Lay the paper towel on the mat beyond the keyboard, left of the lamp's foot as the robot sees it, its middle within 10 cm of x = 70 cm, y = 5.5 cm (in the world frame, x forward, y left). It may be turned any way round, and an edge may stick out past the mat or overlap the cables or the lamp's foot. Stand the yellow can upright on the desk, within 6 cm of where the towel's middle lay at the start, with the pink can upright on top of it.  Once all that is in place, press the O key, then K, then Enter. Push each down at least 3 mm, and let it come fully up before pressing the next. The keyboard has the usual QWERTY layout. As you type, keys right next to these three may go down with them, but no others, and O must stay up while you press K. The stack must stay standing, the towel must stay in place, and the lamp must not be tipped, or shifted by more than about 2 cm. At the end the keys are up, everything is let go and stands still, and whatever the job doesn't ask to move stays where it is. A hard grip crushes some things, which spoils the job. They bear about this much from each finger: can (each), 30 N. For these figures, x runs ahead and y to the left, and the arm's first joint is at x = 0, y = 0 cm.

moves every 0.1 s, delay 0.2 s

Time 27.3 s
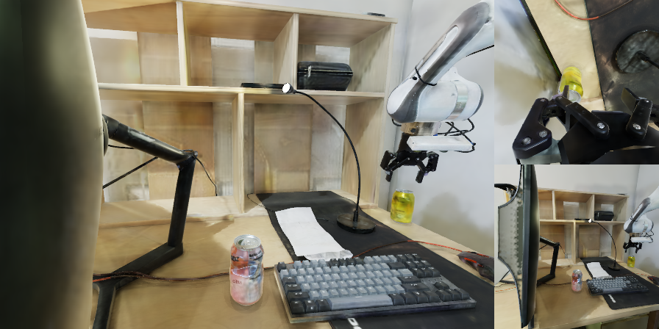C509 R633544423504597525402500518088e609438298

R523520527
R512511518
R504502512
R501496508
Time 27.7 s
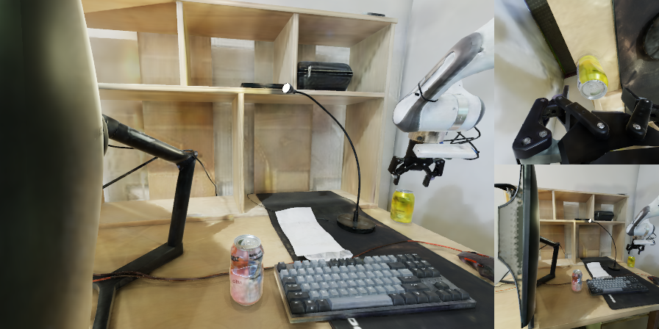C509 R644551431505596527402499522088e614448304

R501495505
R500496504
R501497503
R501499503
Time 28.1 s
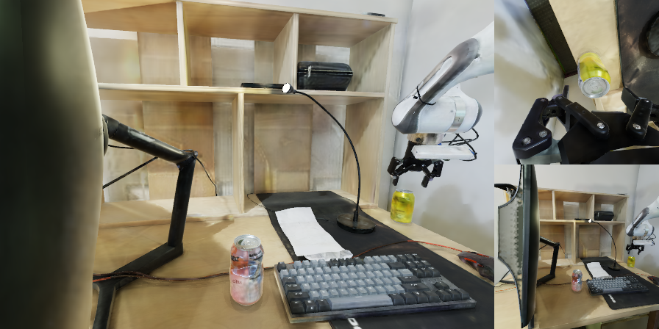C509 R645551433505596527403499522088e614451306

R501501502
hold
hold
hold
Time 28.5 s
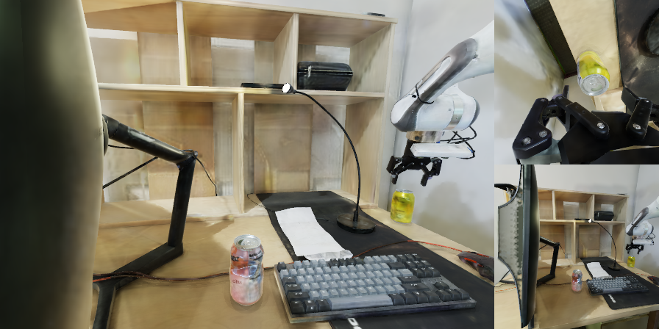C509 R645550434505597525402499522088e615452306

hold
R500499499
R500499499
hold
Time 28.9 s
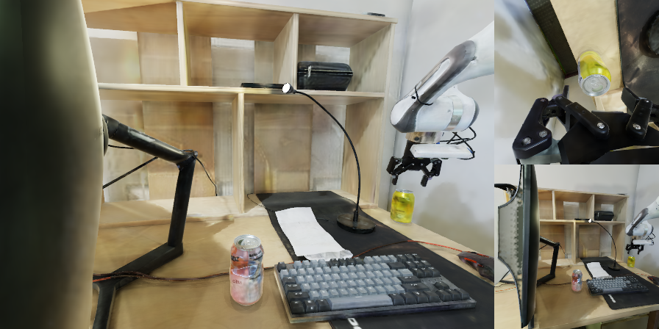C509 R645551434505597525402500522088e614453307

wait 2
R498507501
R496515503
R496523505
R498529508
R500527511
R502523512
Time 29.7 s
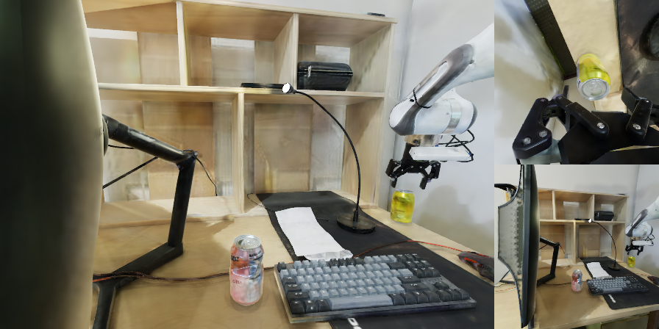C509 R644554433505597524402500522088e614454308

R503515512
R503508511503501499500
R503503510503501499495
R502501509503501499495
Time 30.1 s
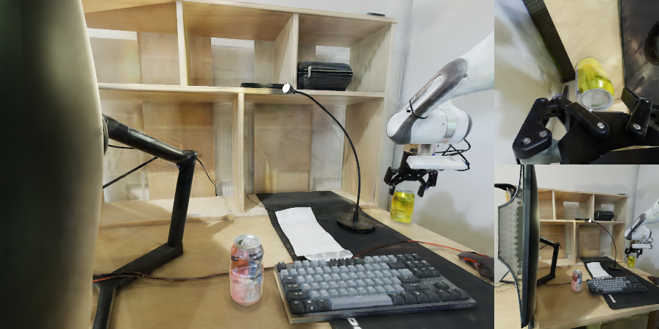C509 R644561434505597522402500521088e614459310

R502501508503501499490
R502502507503501499494
R502503506502501500489
R501503504502501500494
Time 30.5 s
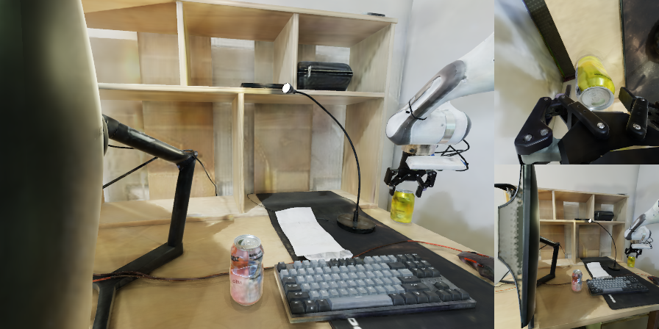C509 R644561435505597524402500521079e614460310

R501502503501501500488
R501501501501501500493
R500500500500501500494
hold
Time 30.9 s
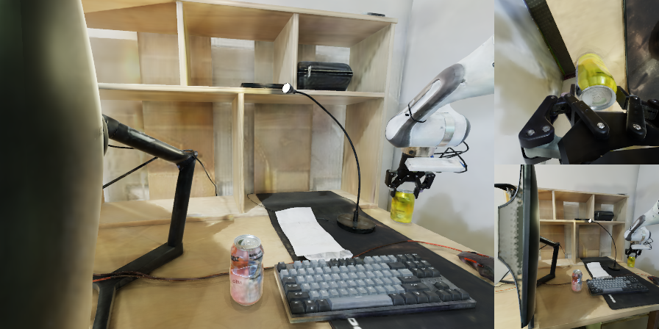C509 R644562437506597525402500521067e615461310

R500488499
R500476499
R500461498
R499450495
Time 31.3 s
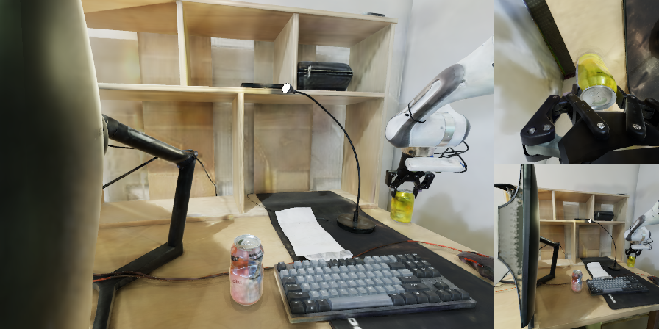C509 R645561437506596526402500522064e615461310

R498459491
R497472488497500501500
R497487487496500501500
R497497486496500501500
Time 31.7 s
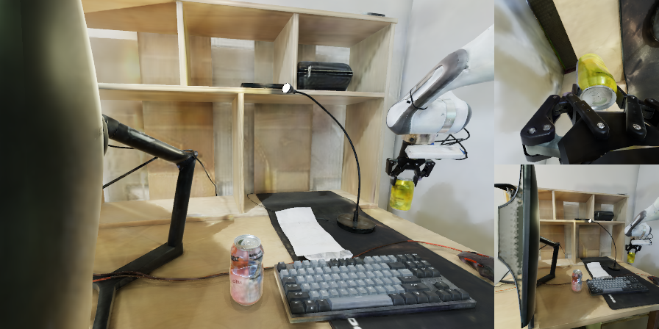C509 R645550440506596529402500522064e614458309

R497500486496500501500
R498499487496500501500
R498498488497500500500
R498497491
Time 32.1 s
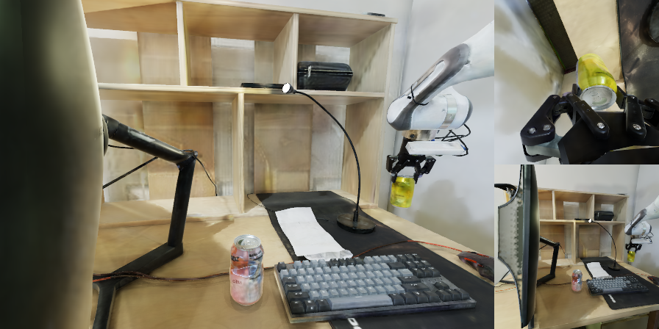C509 R645548439506596528402500522064e614456308

R499496493
R499497495
R500498498
R500500499
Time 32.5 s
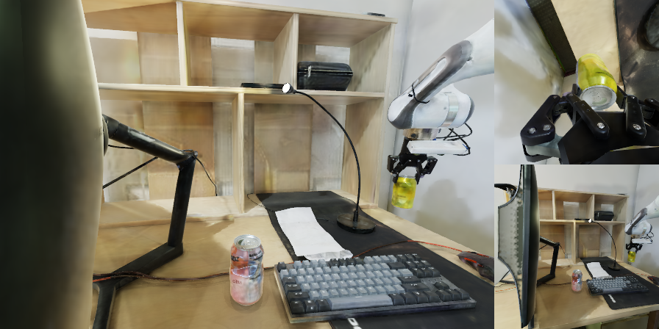C509 R645548437505596526403499522064e614455308

hold
R501502502
R501501502
R501500503
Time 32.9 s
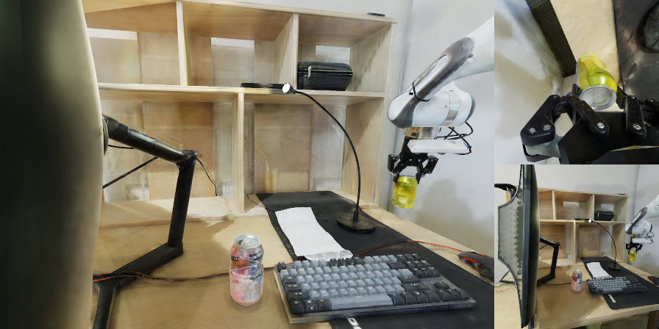C509 R644548436505597525402500522064e614453307

R501500503
R501500503
R501500503
R501500503
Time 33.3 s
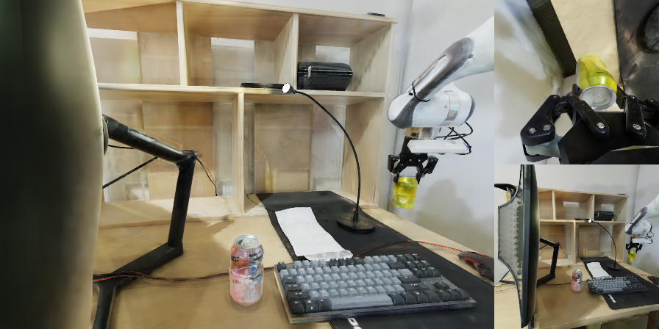C509 R644548436506597525402500522064e613453307

R488496493500497500500
R475492483500495500500
R455486467500491500500
R440481454501489501500
R429478443501486501500
R424477437500485501500
R422479437500483501500
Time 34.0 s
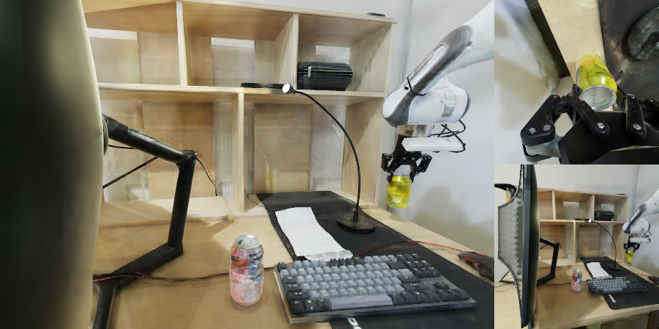C509 R633545431505597525401501517064e609445303

R421482440501483500500
R420487448501483500500
R418492454501483500500
R417496464502483500500
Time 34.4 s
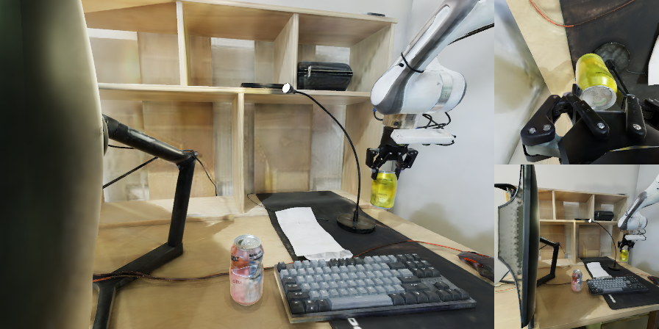C509 R609540416501597525400500503064e602431292

R416499473502484500500
R416503481502485500500
R416505488502486500500
R415507493503487501500
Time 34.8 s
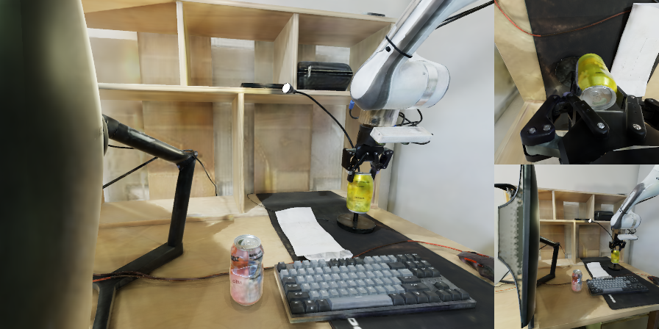C509 R583539405497597524401500487064e596425285

R415508496503487501500
R414511499502487501500
R414513502502487501500
R412513506502487502500
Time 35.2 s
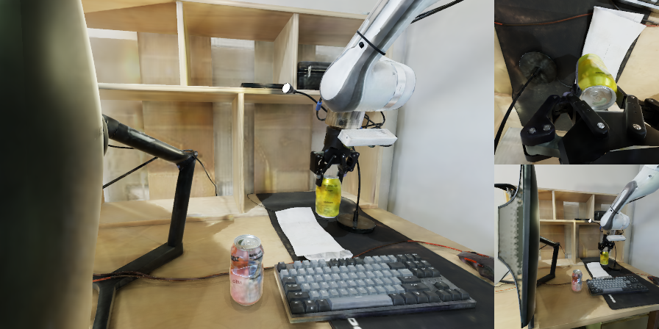C509 R557541400494597523404501473064e590425284

R411513509502487502500
R410513510502487502500
R409514510501488502500
R410515510501488501500
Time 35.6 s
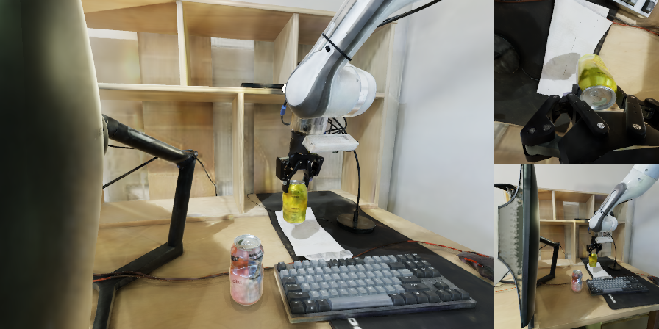C509 R531544397491597523408501460064e582429286

R411517509500489501500
R425524508499491501500
R439530508499493501500
R461532510499496501500
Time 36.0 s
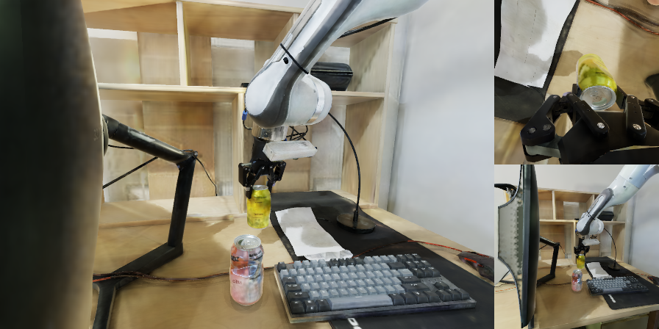C509 R505548395487597523414501448064e573436291

R477530511
R487523512
R492517512
R493511511
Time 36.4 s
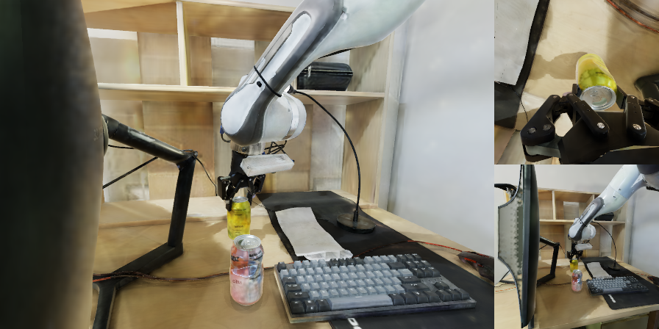C509 R494557394486597521417500444064e567444294

R493509510
R493507509
R493506509
R493505509
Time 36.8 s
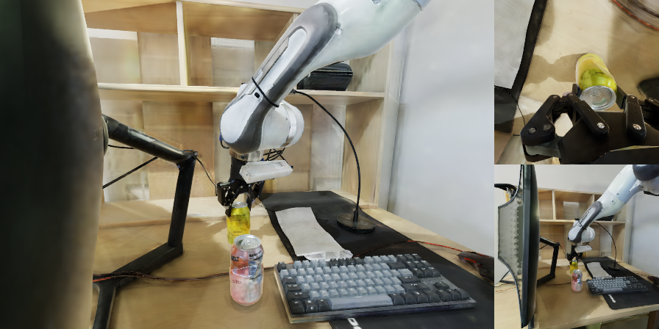C509 R494560395487597520417500444064e566447296

R493503509
R493502509
R493502509
R493502509
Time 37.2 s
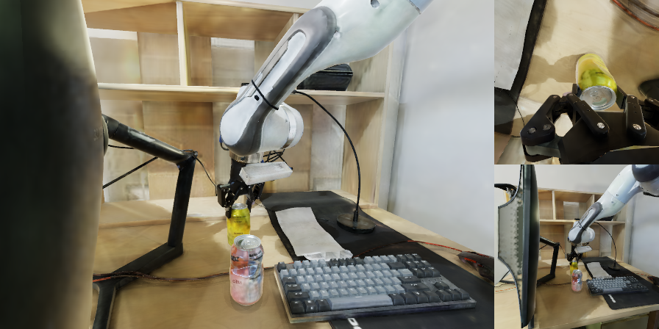C509 R494561395487597520417500444064e566447296

R494502508
R495502505
R497501503
hold
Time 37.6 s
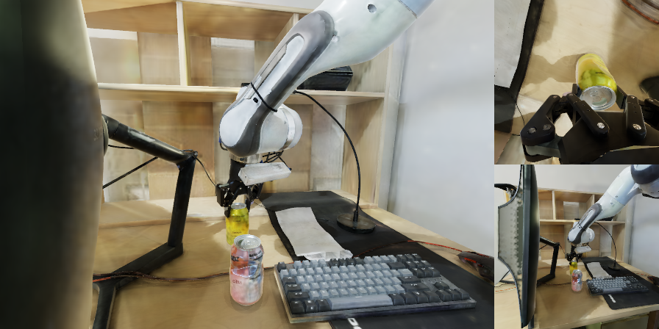C509 R493561396486597521417500444064e566449297

hold
hold
hold
hold
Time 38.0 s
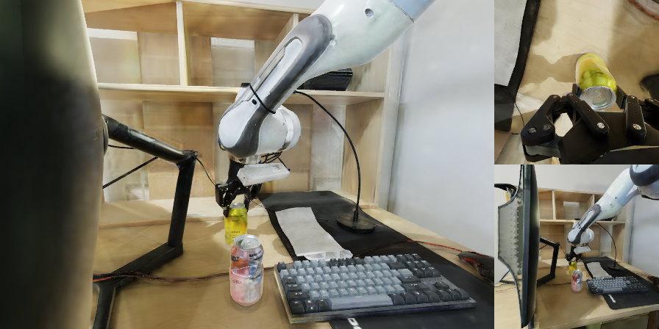C509 R492562397485597522417500444064e565450297

hold
hold
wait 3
R501500498500500499524
R501500498500500499524
